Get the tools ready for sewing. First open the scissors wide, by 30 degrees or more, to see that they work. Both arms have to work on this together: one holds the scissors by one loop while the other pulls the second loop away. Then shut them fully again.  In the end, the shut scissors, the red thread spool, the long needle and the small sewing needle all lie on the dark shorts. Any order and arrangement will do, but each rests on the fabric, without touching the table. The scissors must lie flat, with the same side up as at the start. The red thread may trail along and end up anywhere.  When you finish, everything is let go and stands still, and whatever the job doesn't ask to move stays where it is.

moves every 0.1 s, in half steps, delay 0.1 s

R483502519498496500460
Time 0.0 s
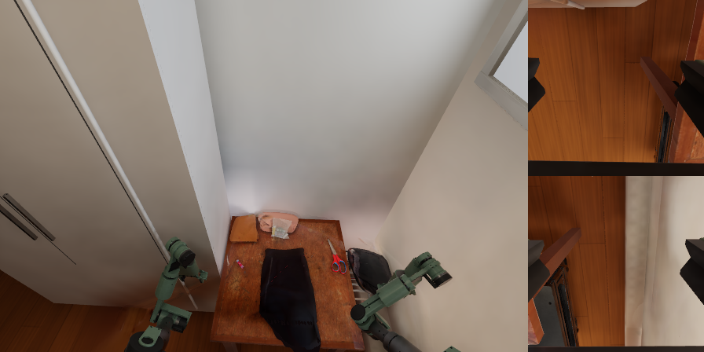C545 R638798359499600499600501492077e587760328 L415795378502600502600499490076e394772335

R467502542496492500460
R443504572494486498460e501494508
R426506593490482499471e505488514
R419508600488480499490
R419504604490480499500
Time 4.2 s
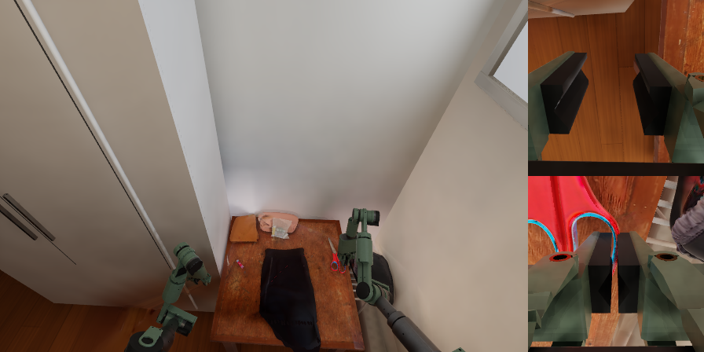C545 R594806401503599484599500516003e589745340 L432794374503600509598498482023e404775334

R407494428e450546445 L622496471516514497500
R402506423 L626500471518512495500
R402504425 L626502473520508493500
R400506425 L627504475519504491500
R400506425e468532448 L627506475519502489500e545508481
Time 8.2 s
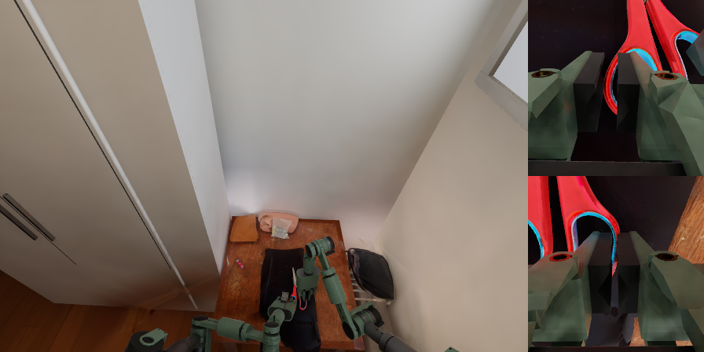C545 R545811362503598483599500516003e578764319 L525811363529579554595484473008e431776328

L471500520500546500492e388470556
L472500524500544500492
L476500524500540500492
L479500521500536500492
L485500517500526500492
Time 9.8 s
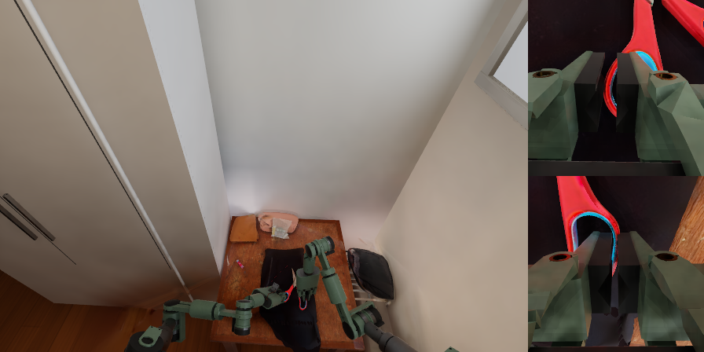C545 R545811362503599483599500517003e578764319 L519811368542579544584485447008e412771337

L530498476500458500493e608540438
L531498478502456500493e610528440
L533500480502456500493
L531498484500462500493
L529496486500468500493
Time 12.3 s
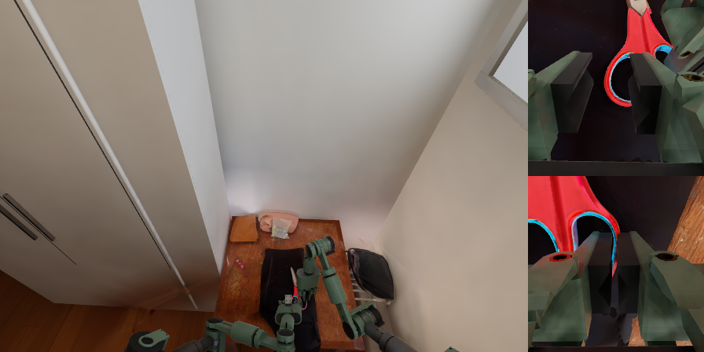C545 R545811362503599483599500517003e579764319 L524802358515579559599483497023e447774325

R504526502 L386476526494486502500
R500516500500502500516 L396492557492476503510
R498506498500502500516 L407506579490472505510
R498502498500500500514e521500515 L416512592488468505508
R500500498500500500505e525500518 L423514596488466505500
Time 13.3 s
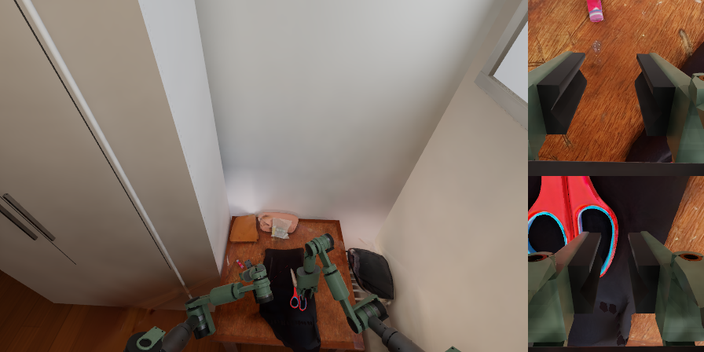C545 R545808363503599484599500517017e583763324 L477804395483589543588494547032e428768342

R498472500e516484527 L449508568490476503500
R502486502 L465504549494482500500
R502496500 L476502534496488500500
L489502515
L496500504
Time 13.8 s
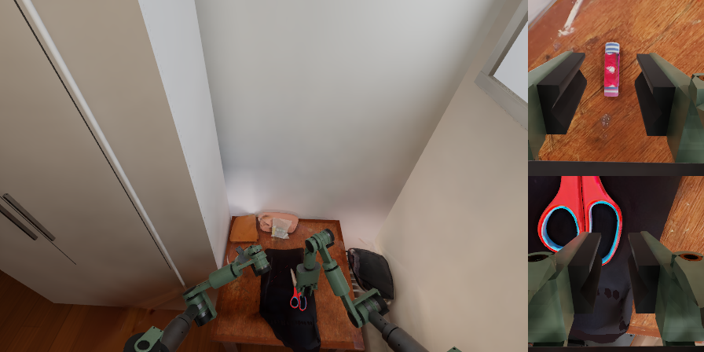C545 R544803364502599484599501517017e584760328 L466806409474591533578500562032e426761349

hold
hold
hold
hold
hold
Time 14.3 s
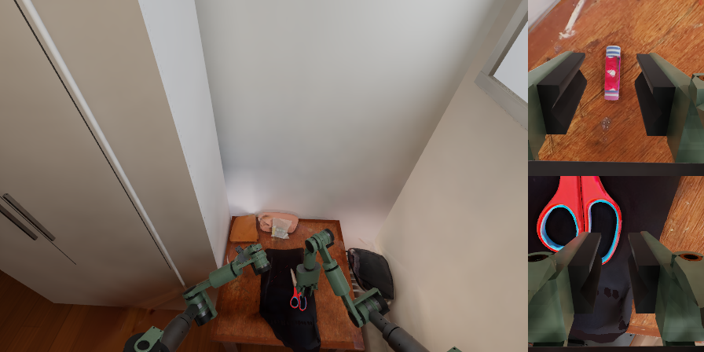C545 R544803363502599484599500517017e584760328 L465806409474591533578500563032e426761349

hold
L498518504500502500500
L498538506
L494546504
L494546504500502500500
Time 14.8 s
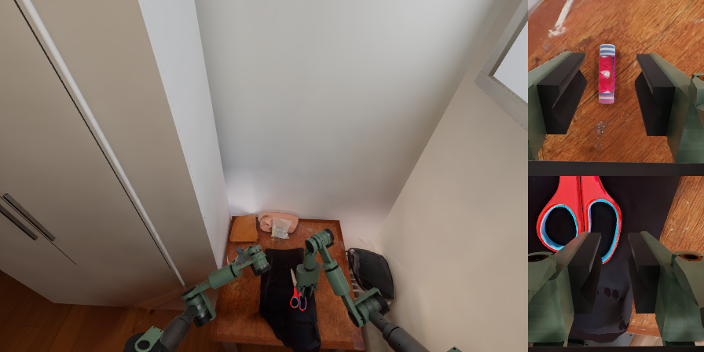C545 R544803363502599484599500517017e584760328 L466810410475591533579499561032e425762348

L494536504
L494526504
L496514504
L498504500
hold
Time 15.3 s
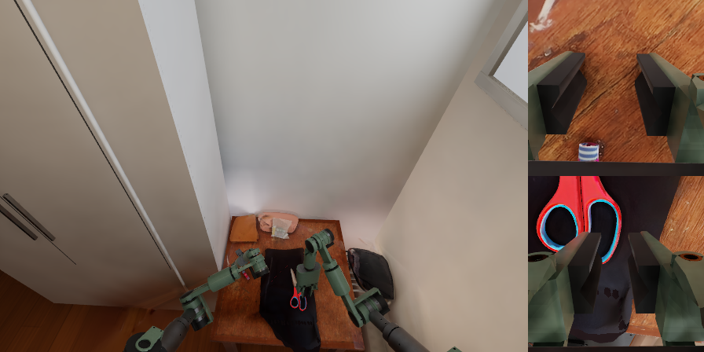C545 R544803363502599484599500517017e584760328 L465817411476591533579499561032e423765346

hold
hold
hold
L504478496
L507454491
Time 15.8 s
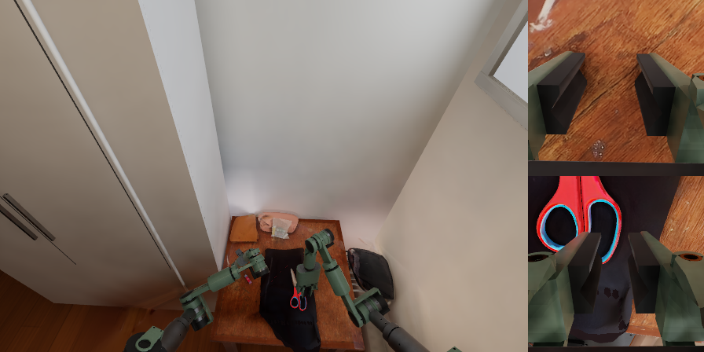C545 R544803363502599484599500517017e584760328 L464817411475591533579499561032e423764346

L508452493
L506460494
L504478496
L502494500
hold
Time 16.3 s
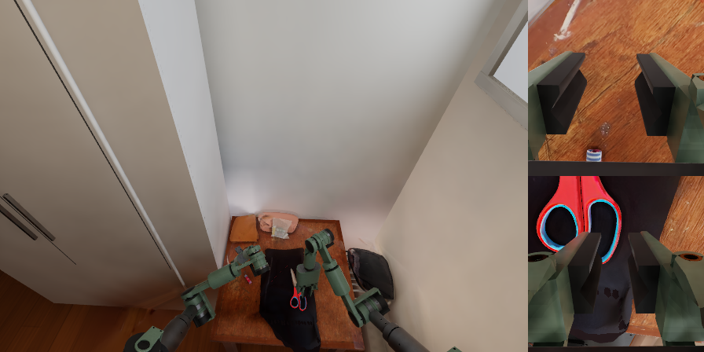C545 R545803363502599484599500517017e584760328 L465808410475591534579499561032e424762348

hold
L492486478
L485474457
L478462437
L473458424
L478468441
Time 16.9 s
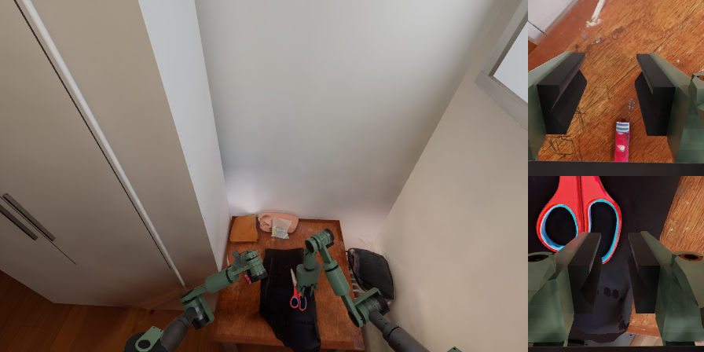C545 R545803363502599484599500517017e584760328 L462801399475591534580499561032e423764347

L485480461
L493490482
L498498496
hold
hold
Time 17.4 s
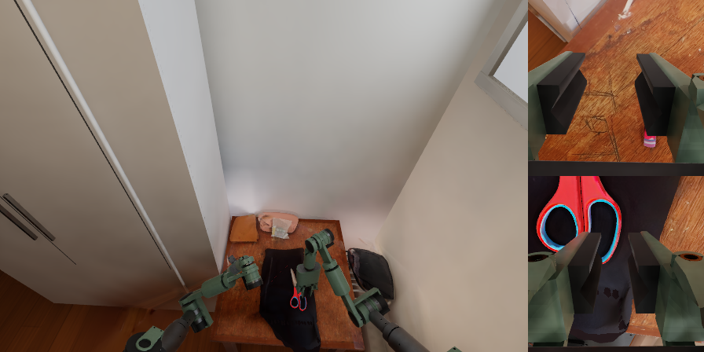C545 R545803363502599484599500517017e584760328 L459797393475591534579500561032e423766344

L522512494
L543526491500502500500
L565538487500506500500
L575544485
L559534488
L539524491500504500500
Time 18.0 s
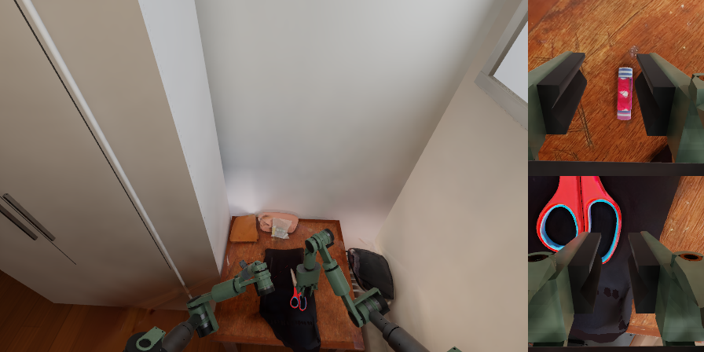C545 R545803363502599484599500517017e584760328 L473805390476591534581499559032e430768342

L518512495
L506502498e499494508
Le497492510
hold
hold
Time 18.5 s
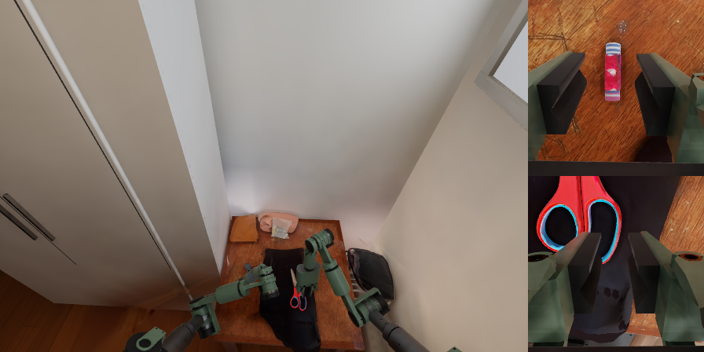C545 R545803363502599484599500517017e584760328 L476808388476591534581500558032e432768341

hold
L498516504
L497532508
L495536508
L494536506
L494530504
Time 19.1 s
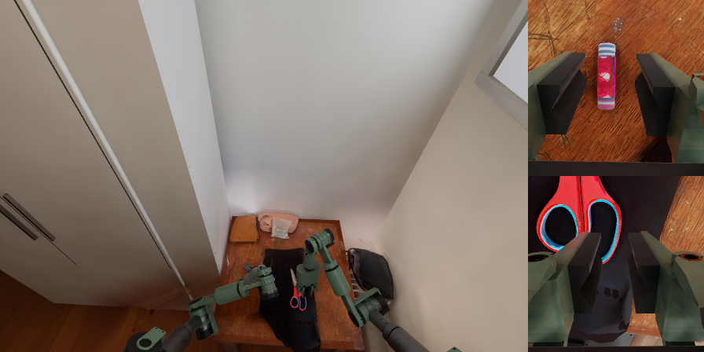C545 R545803363502599484599500517017e584760328 L476813390477591535582499558032e430769340

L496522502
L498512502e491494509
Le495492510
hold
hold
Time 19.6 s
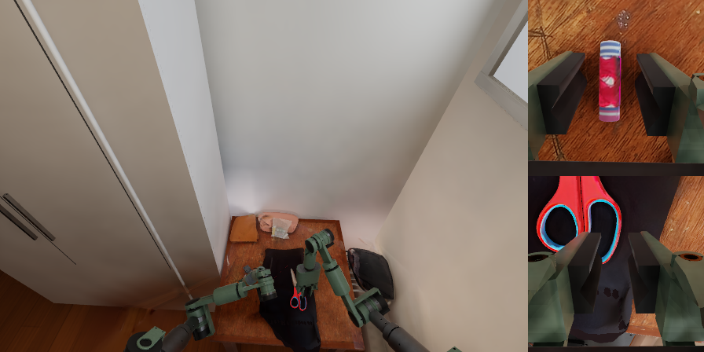C545 R545803363502599484599500517017e584760328 L475818390476591534581500558032e428769340

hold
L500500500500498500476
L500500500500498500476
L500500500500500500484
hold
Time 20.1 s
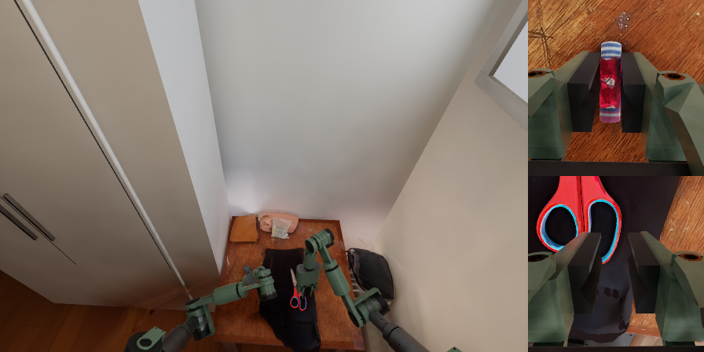C545 R545803363502599484599500517017e585760328 L475818391476591534581500558013e428769341

hold
hold
L500500500500500500505
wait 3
R505502518502488502496 L508478503
R509502537504476504500 L519454509
R517500569509462507500 L556454532
R520500591511448511500 L590464550
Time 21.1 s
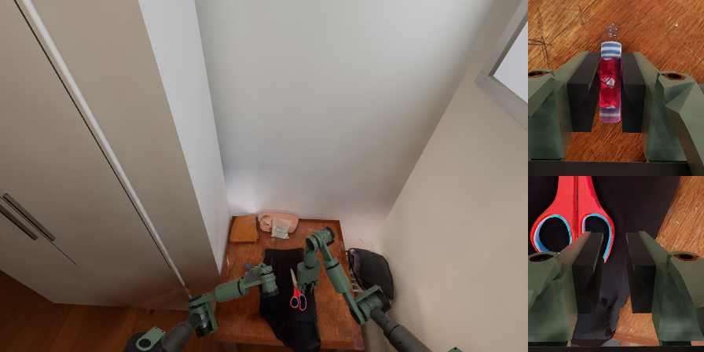C545 R546803369502599486595502530014e587758331 L478812393475591534581500559013e432765343

R525500598513444511500 L610478558
R525500598513444511500 L615490562
R525500600513444511500 L598504553e584424522
R525500600513442511500 L581514542e571432513
R523500601513442511500 L544524525
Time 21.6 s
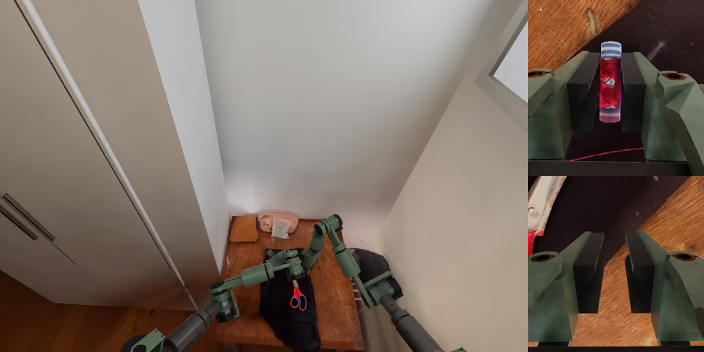C545 R552804394496600497565505576014e598751341 L504811407476591534581500559013e454750349

R523500599513444513500e520468525 L517528509
R520514585511454511500e509476515 L504520500500500500517
R515528569509462507500 L500506498500500500517e493488513
R507534538506480504500 L500500498500500500514e491482517
R501534514
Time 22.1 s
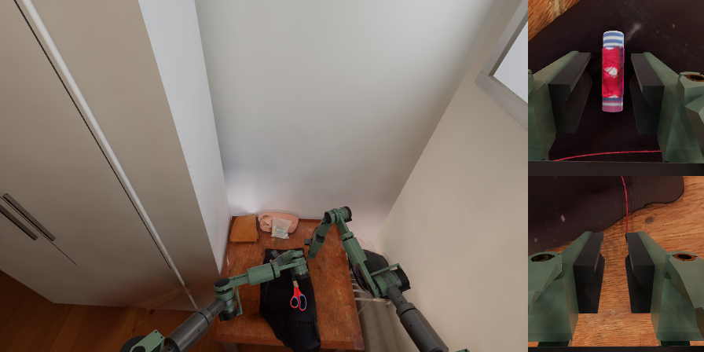C545 R557808417487599505525499597014e603744347 L508815408476591534581500558028e458746349

R500522502
R500506500
hold
hold
hold
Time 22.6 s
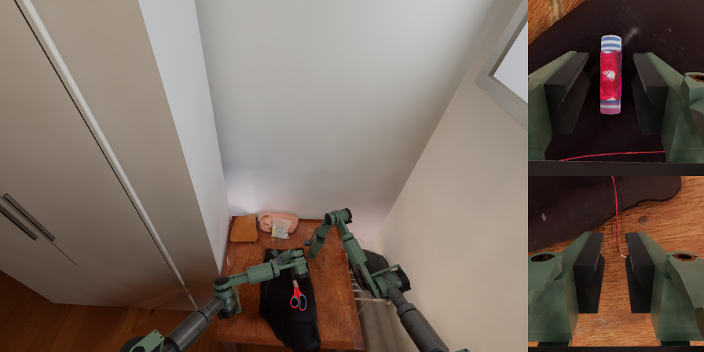C545 R557811417487599504525500597014e603745347 L508815408476591534581499559028e458745350

hold
hold
R498506500500490500500 L496484496
R498510502500482500500 L491468491
R498512502498478502500 L487456485
R498512502500478502500 L483448481
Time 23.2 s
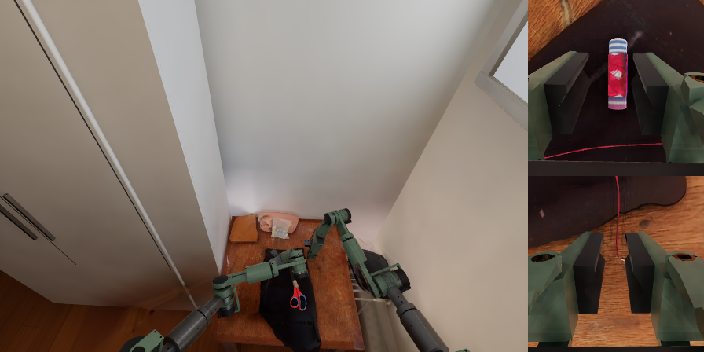C545 R557813417486599502516500599014e603744347 L507811407476591534581500558028e456744352

R498514502500480500500 L487458485e480480523
R498516502500482500500e484492499 L491472491e484476523
R498516502500488500500e486498497 L494486498
R498520500 L498496500
R500514498
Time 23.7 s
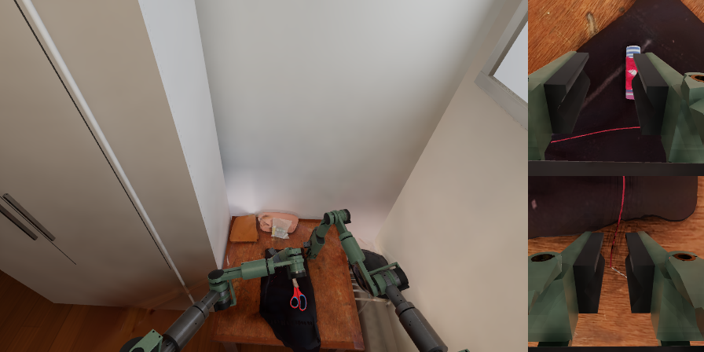C545 R556817418485599500501500600014e601742348 L505803404476591534581499559028e453741355

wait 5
R500502500
R500502500
R500504500
R500502502500498500492
R500500500500498500492
hold
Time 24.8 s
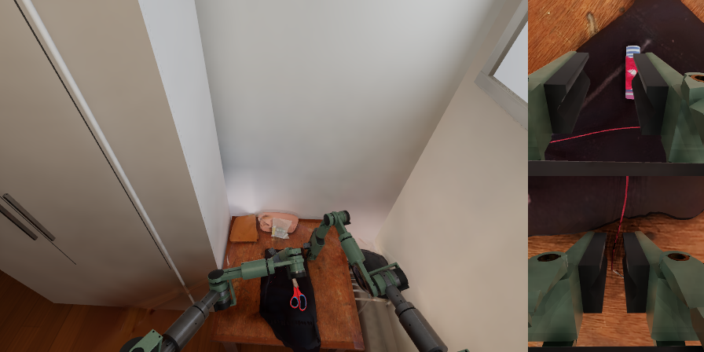C545 R556818417485599500500500600005e601742348 L505803404476591534581499559028e453741355

R500502500500500500506
R500502502500500500505
R500500500500500500505
R500500500500500500505
R500500500500500500505
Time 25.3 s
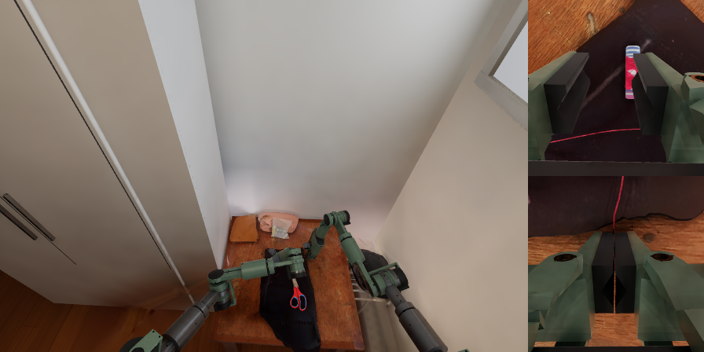C545 R556818418485599500500500600001e601742348 L505803404476591534581499559028e453741355

R500500500500500500505
R500500500500500500505
R500500500500500500505
R500500500500500500505
R500500500500500500505
R498476498500500500505
R496454494500500500505
R489456491500500500505
R485466485500500500505
R491482491500500500505
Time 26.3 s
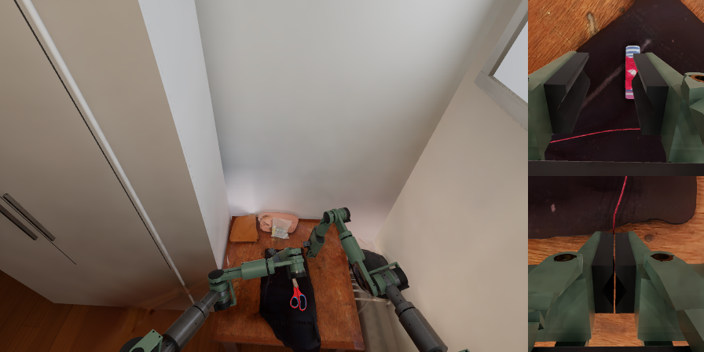C545 R555811416486599500499500600001e601742348 L505803404476591534581499559028e453741355

R498496496500500500505
R500500500500500500505
R500500500500500500505
R500500500500500500505
R500500500500500500505
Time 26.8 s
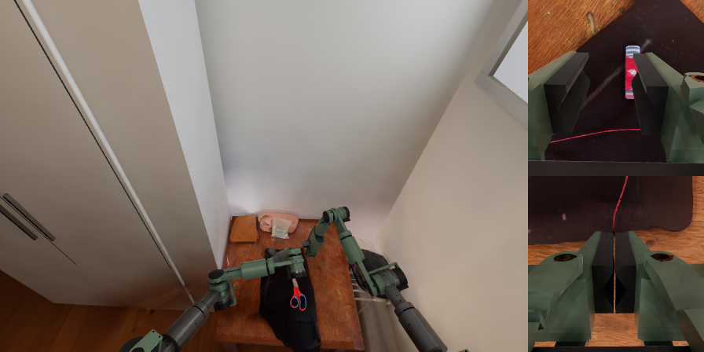C545 R554809415485599500499500600001e600742348 L505803404476591534581499559028e452741356

R500500500500500500505
R500500500500500500505
R500500500500500500505
R500500500500500500505
R500500500500500500505
R480498497501510508505 L501502510506512502500
R458494495503520516505 L502502522510522501500
R437496490504528522505 L503504540518536503500
R425498489504534526505 L504506552524548504500
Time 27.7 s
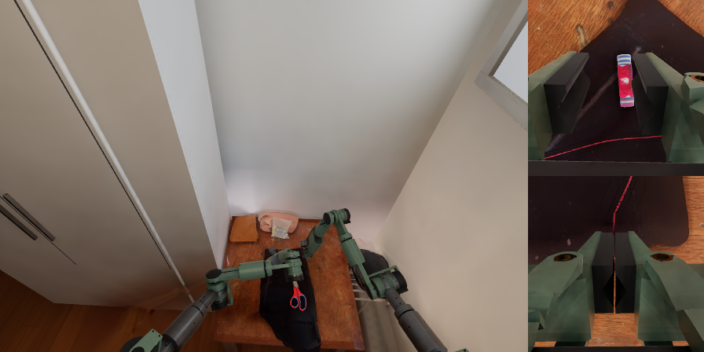C545 R548808415478598504510499599001e600746345 L505802408480588542588497548028e448742357

R431514487501526520505 L502508554526554504500
R441528486501516514505e470534466 L502506556526554504500
R459532489500508506505e474522474 L500508556526554504500
R473532490500502502505 L502506556526554504500
R488518497500500500519 L499506548524546504500
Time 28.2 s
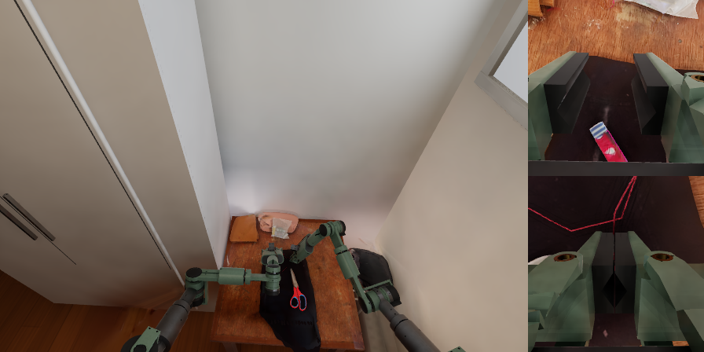C545 R533813412466594510527500596001e595755337 L507803423505574567600495498028e427746360

R496506498500500500519 L499506540520540505500
R500500500500500500514 L500504528514528503500
L499502520508518501500
L501502510504510500500
hold
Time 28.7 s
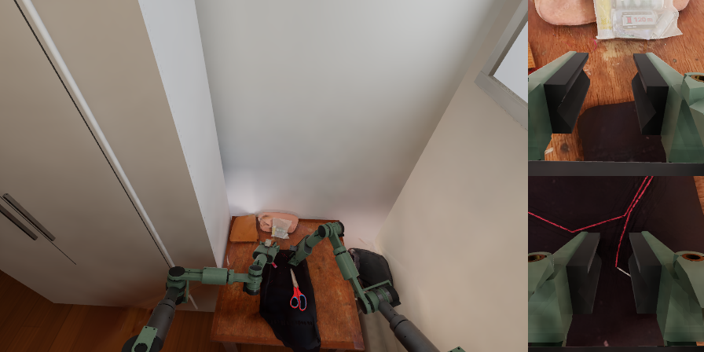C545 R532814412466594510528500596018e594755337 L507804431522565573596500471028e412745361

hold
hold
hold
hold
hold
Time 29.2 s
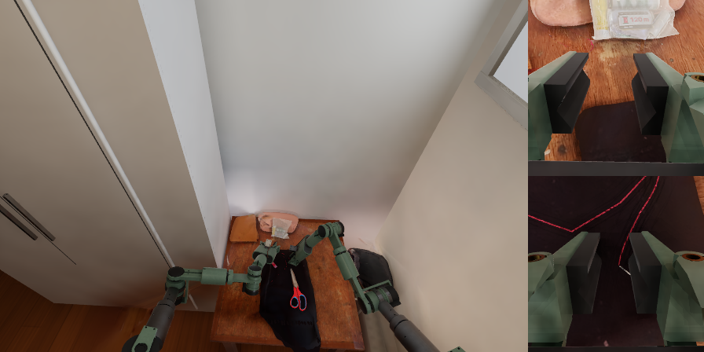C545 R532814412466594510528500596018e594755337 L508804431523564573595499470028e411745361

hold
hold
hold
hold
hold
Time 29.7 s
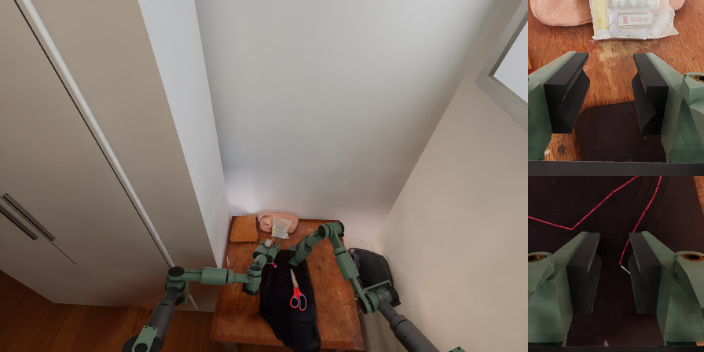C545 R532814412466594510528500596018e594755337 L508804431523564573595499470028e411745361

hold
hold
hold
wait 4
R506482498
R512462495
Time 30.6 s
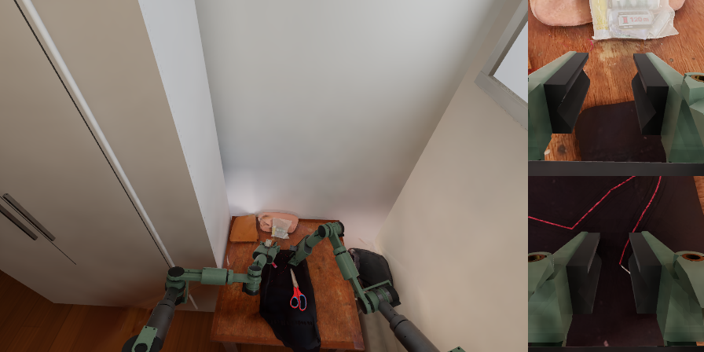C545 R532814411466594510527500596018e595756337 L508804431523564573595499470028e412745361

R545456481 L525500508500500500489
R580460470 L547500517500500500489
R602474463 L586498526500500500492
R605484461 L613498536
R592490465 L627496539
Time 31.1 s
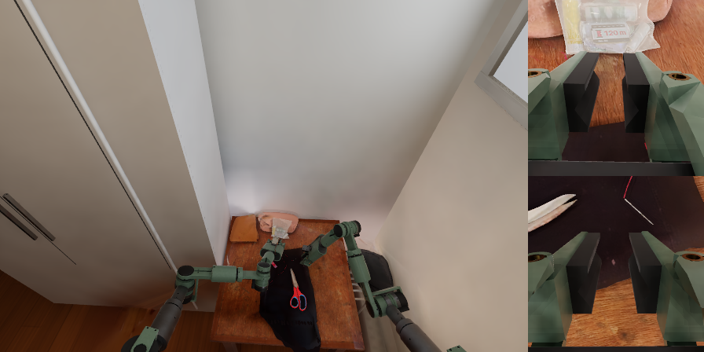C545 R552804404466594510528499596018e605762334 L522805437522565573596500471016e427743360

R576490471e533524480 L625498541
R553492478e517516485 L611510534e626488465
R535498486 L594520525e617492454
R518500493 L561526514
R506500498 L536526505
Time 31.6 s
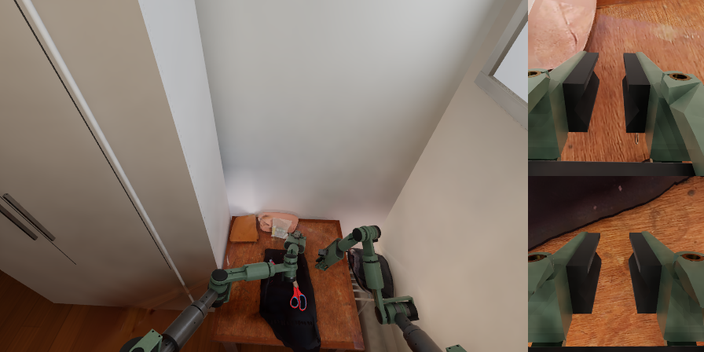C545 R564802399466594510528500596018e612766331 L548809445523565573595499470016e456740354

L518514503
L506504502
L500500500
hold
hold
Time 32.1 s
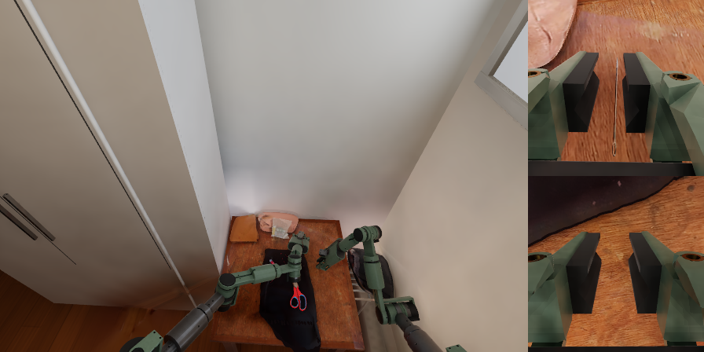C545 R564802399466594510528500596018e612767331 L550811446523565573596499470016e462740351

hold
hold
L502514498502502502500
L502528494
L500528496
L502522498
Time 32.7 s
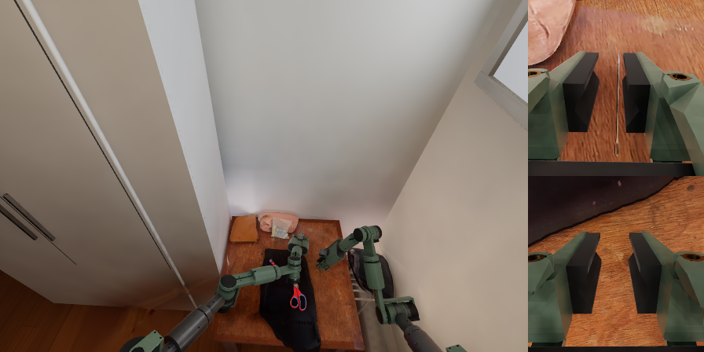C545 R564802399466594510528500596018e612767331 L549814446523564573595501470016e463741349

L502512500
L502508498e496494506
Le495492510
hold
hold
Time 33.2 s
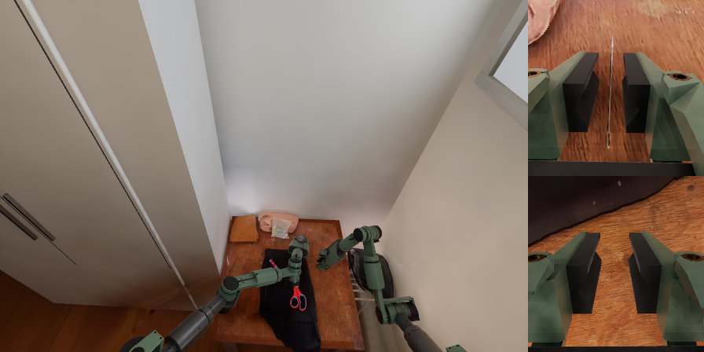C545 R564802399466594510528500596018e612767331 L550817445523564573595501470016e464741348

hold
hold
L500502500
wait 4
L500500500500502500493
L500500500500502500493
L498500500500500500491
hold
hold
